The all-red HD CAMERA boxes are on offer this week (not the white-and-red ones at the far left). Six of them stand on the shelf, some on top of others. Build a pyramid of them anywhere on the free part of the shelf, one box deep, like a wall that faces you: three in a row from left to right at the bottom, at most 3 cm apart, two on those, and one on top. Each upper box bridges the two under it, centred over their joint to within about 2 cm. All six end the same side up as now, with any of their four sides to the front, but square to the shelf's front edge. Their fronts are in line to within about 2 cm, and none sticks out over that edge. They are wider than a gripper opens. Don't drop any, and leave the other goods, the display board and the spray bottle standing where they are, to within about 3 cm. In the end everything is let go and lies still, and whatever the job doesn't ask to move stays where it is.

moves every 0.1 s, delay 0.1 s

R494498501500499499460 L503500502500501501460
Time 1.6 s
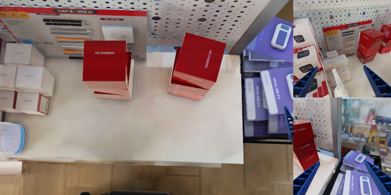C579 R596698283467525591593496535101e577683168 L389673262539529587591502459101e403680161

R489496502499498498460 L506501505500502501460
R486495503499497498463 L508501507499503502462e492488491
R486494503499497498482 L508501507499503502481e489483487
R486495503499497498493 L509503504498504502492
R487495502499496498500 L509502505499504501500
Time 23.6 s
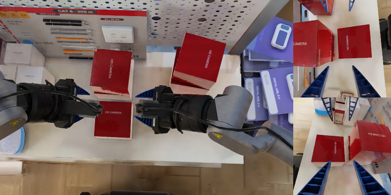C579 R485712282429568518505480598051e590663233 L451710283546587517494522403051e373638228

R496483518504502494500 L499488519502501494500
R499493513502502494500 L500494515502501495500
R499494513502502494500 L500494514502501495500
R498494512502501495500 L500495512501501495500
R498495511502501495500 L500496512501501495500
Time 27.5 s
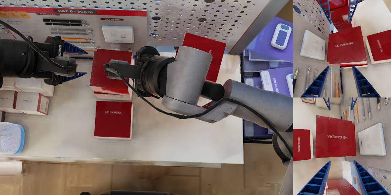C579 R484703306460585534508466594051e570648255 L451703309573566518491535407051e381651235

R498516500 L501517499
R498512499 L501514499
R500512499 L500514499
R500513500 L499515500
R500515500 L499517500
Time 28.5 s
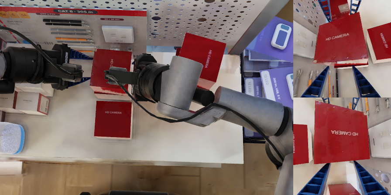C579 R482715306461586535509466594051e568654254 L452715309573566518491535407051e383657235

R495499501 L506500499
R495497500 L505500499
R493496499 L507499499
R491495499 L508498498
R490495499 L508498498
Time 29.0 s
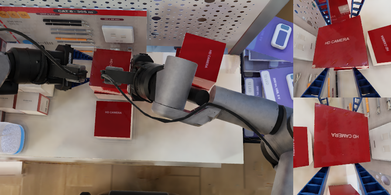C579 R481715306463586535509466594051e566654255 L454715309572567518492535407051e383657235

R491493499 L507496498
R492491499 L507494498
R492487499 L507489498
R492483499501499503500 L507486498
R493483499501499503500 L507485498e501500501
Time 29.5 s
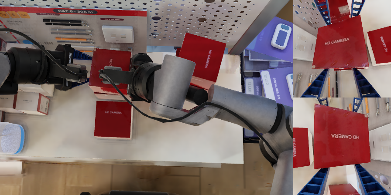C579 R481714306464587534509467594051e565653256 L454713308571568518492534406051e383656235

R493485498501499503500 L508487498e501501501
R494490499 L508492498
R493493499 L507496498
R493494499 L507496498
R493494499 L507496498
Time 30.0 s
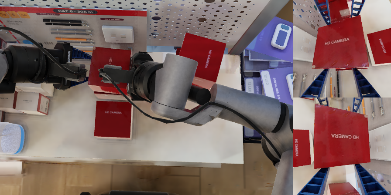C579 R481711305463586535510466594051e567652255 L454710308571568518491534407051e382655234

R492494500 L507496499
R492494500 L507497499
R492494500 L507497499
R492494499 L507497499
R497483490501497506500 L511486489500499502500
R501473481501495510500 L515475479500498505500
R502477482501495510500 L515477479502500505500
R500484486501496508500 L513486485502500504500
R499487488501497507500 L513490488501499503500
R500487489502497507500 L513489488501500503500
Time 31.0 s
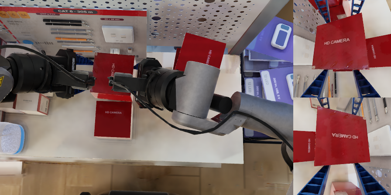C579 R484704299453582533508467594051e576651251 L457703301564574522493534406051e377648232

R500487489501497507500 L513489488501500502500
R500487488501497507500 L513489488501500502500
R498489492501498506500 L511491491
R499492491501497506500 L512494491501500502500
R501494490501496507500 L514496489501499503500
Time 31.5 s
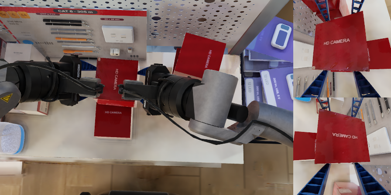C579 R486701295446578532508466594051e583650247 L460700297560577523493534406051e376644231

R503495488501497508500 L517495486501500504500
R503495487501497508500 L517495486501500503500
R504495487501497508500 L517495486501500503500
R504495488500497508500 L517496486501499503500
R502495491500498506500 L515495490e506506507
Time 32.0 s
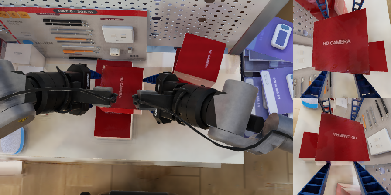C579 R490700289436571530506466594051e593651238 L464700291550582527495534406051e377642234

R502496492500498505500e509504486 L515497491501501501500e507508508
R503497491501497506500e511504483 L517499490501499502500
R506499490501497508500 L519499488501500503500
R505499490500497507500 L518498488501501502500
R505501491500498506500 L518500490501500502500
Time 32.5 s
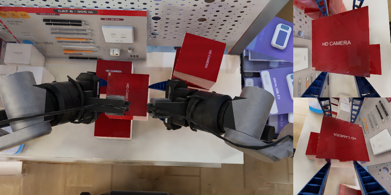C579 R494701285429565527505466594051e599651230 L467701286543586529496534406051e381644238

R505502492500498506500 L519502491501500502500
R507504492500498507500 L520503490501501502500
R507504492500498507500 L520503490501500502500
R507505492500499506500 L520503490501500501500e515495517
R507505492500499506500 L520502490501501501500e515491517
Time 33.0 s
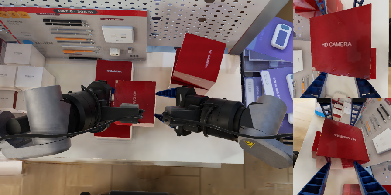C579 R499704281423559524504466594051e603650222 L472704282535589530497534406051e387647244

R506504492500498506500 L519502491501501502500
R504502495499499505500 L517501493
R505503495499499505500 L517501494501501500500
R506504494500498505500 L519503493501500501500e519488517
R507506493499498506500 L520504492501500502500e522484520
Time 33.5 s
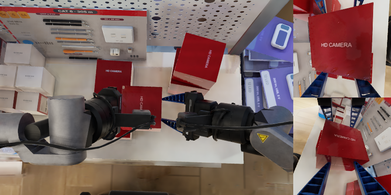C579 R503707278418553522503465594051e605652216 L476707279529590531498533406051e394646251

R506505493499499506500 L520503494501501502500
R506505493499499506500 L520504493501501502500
R506504493500498506500 L520505493501500502500
R506504493500498506500 L520504493501500502500e526487516
R503507494499499505500 L517507495e520483513
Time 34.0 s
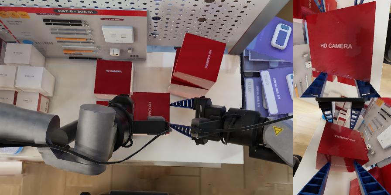C579 R509712275413546519502465594051e605658209 L482711275521592533498534406051e405644258

R500509496499499504500 L514509498
R499510497499499504500 L513511497501501499500
R499510497499499503500 L513511497e514495506
R497506497 L512508497e512487507
R496506498 L510507499500502499500
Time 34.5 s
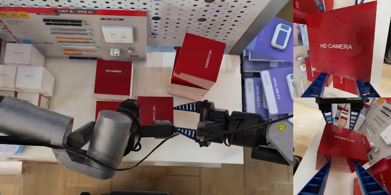C579 R511718274412543518502466594051e602664205 L484717274518593533499534406051e411641261

R496509498 L510510499
R497511497500499503500 L510512498
R497511497500499503500e491514496 L510513497e509497504
R496510497 L510512498e511494504
R496508499 L510509500
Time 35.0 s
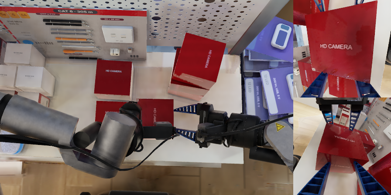C579 R512724273411542517502466594051e600668204 L485723274517593533499533406051e414640262

R496507498 L510508499
R496507498 L510508498501501499500
R496506497 L510507497e510499503
R495504497 L509506498e508496503
R495503498 L509505499500502498500
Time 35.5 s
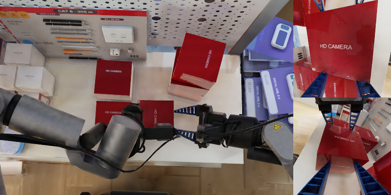C579 R512730273411542518502465594051e597671204 L486728274516593534498534406051e417641263

R495503498 L509504499500502498500
R495503498 L509504499500502497500
R495502498 L509504499500502497500
R494501498 L509503499e505497502
R494501499 L509502499e507496502
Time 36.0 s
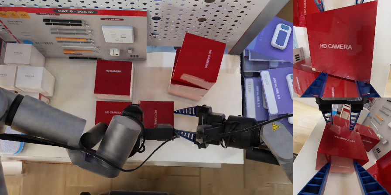C579 R512733273411542518503466594051e596673204 L486731274516593533498534406051e418641264

R494500499 L509501499
R495500499 L509501499
R495500499 L509502499
R494500498 L509502498
R494500498 L509502498
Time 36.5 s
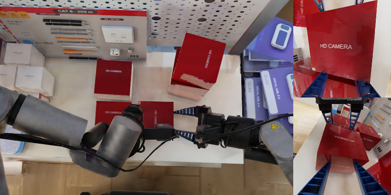C579 R512735273411542518503465594051e595674204 L486733274516593533498534406051e419641264

R494500498 L509502498
R495500498 L509502498
R495499499 L509502498e506498502
R494500499 L509502499e506498502
R495500499 L510501499
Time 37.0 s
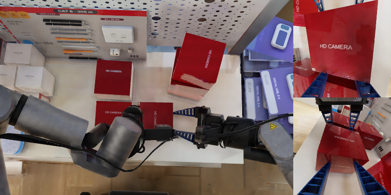C579 R512736273411542518503466594051e594675204 L486735273516593533498534406051e419641264

R495499499 L510499499
R496499498 L510498498
R495499498 L510498498
R495499498 L510498498
R496499498 L510498498
R496499498 L510498498
R496499498 L510498498
R496499498 L510498498
R501500499 L504499499
R506501500 L498500500
R505501501 L497501500
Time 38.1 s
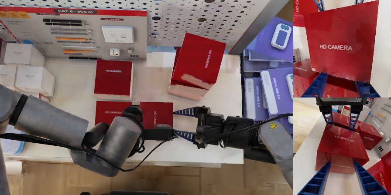C579 R513737273410541517502466594051e594675204 L486736274518593533497534406051e419641264

R506499502 L495500500
R506496501 L495498500
R506491501 L495492500
R504486500 L496486501
R504471501 L497470502
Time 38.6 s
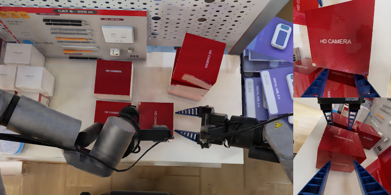C579 R515736273410540517502466594051e595675204 L484735273519593533497534406051e416640263

R504459500 L497458503
R507454504500501500500 L503452509e491473498
R509455507 L507453514500502499500e494474498
R511456511499502499500 L511453516499503499500
R511456513499503498500 L512453519500502499500
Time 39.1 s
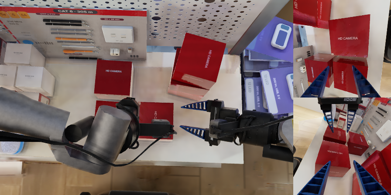C579 R518714275410540518504468595051e603663203 L484714275519593530495532405051e412627263

R510455513499503498500e511476501 L513453519500502498500
R510455512499502499500e509478501 L512454519499502498500
R512457513500503499500 L513455521499503498500
R514458515499504498500 L514456522499503498500
R513469516499504498500 L514467523499502498500
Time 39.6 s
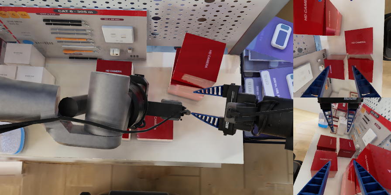C579 R523693281412542522510472595051e608651205 L490692284523594526489529405051e413614261

R513479516499503498500 L514477523499503499500
R511489513498503499500 L512489517498503500500
R510493512 L511493514499502499500
R509496509499502499500 L509497512499502499500
R508497510499503499500 L509497512499502499500
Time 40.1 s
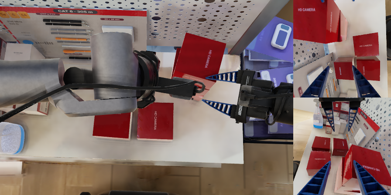C579 R528685287414544525514474595051e610644207 L495684292525594522485527405051e417612262

R508497510498503499500 L509497512498501499500
R508497510 L508497512498501500500
R508496509499502499500 L508497512498502500500e512496502
R508496510499503500500 L509497512e512495501
R505498506 L505498509
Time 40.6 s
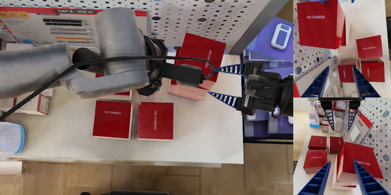C579 R533683293416546528518476595051e610643209 L500682298527595518481523405051e423613263

R505499506499501499500 L505499507499502500500
R506499507498502499500 L507499510499503499500
R508498510 L509498513499501499500
R508498509499502499500 L509499511498501500500
R507498509499502500500 L508499510498502500500
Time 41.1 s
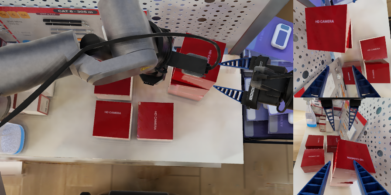C579 R536683296417547529521478595051e609642211 L504682303528595516478522405051e427613264

R506499507499502500500 L507498510
R506499507 L506498509499501499500e511495500
R505499506499501499500 L506499507e511494499
R504499506499502499500 L504499509500501500500
R504499505 L505499507
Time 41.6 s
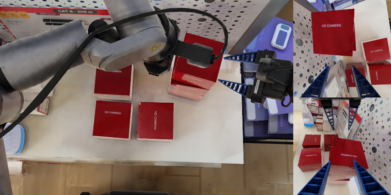C579 R539682300418548531524480595051e609642213 L507681307529595512476520405051e433613265

R505499505 L504499506
R503499503499501500500 L504499503
R502500503 L503499503500501500500
R502501503 L503499504
R502500503 L503499504499501500500e509495499
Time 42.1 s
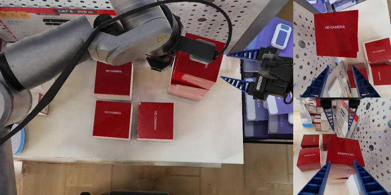C579 R541682301418548532526481595051e609642214 L508681310529595512474520405051e436614265

R502500503500501499500 L503500503e509495498
R502501503 L502500506
R502501502e499504501 L502501504
R503500503499501500500 L502500504
R502499503 L502500504500501500500
